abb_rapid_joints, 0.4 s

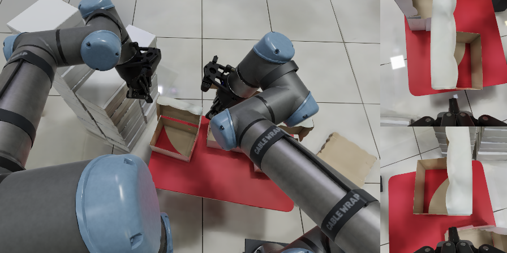R joints -55 -86 -120 -54 109 -42, 402 -19 189, -7 36 -93, 97 -18 -14, 1. L joints -73 -91 -108 -87 76 118, 439 175 186, -20 -31 -93, -97 18 15, 0. Camera 25 16 886, 43 3 -90, 11 -99 2
T_ROB_R: MoveAbsJ [-54.7,-86.1,-120.3,-54.4,109.4,-41.7], vmax, fine, tool0;
T_ROB_R: g_MoveTo 0.7;
T_ROB_L: MoveAbsJ [-73.3,-91.1,-108.3,-87.2,75.9,117.7], vmax, fine, tool0;
T_ROB_L: g_MoveTo 0.2;

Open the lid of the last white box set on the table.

T_ROB_R: MoveAbsJ [-52.1,-79.1,-117.9,-62.8,108.9,-39.0], vmax, fine, tool0;
T_ROB_R: g_MoveTo 40.4;
T_ROB_L: MoveAbsJ [-71.0,-85.1,-105.8,-96.0,76.5,120.0], vmax, fine, tool0;
T_ROB_L: g_MoveTo 40.0;
